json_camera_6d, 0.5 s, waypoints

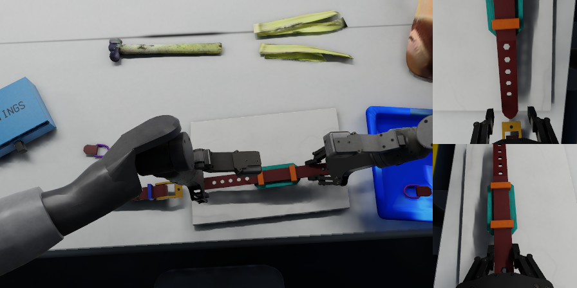R 205 56 785, -67 28 69, -11 -95 28, 26. L -29 80 776, 20 26 95, 10 95 -28, 51. Camera 850, 0 -28 -96
{"right": {"position": [0.205, 0.056, 0.785], "rotation": [-0.734, -0.116, -0.669, -0.106, -0.954, 0.281], "gripper": 0.026}, "left": {"position": [-0.029, 0.080, 0.776], "rotation": [0.974, -0.155, -0.163, 0.105, 0.954, -0.282], "gripper": 0.051}}

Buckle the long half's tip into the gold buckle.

{"right": {"position": [0.206, 0.057, 0.785], "rotation": [-0.735, -0.114, -0.668, -0.106, -0.954, 0.280], "gripper": 0.014}, "left": {"position": [-0.082, 0.089, 0.790], "rotation": [0.995, -0.104, 0.009, 0.102, 0.953, -0.285], "gripper": 0.050}}
